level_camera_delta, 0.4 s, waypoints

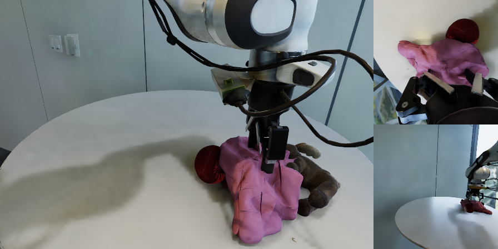R 153 283 433, 1 100 0, -5 0 100, 87. Camera 352, 1 44 90, 100 -3 0

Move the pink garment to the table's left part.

R496507496500498501460
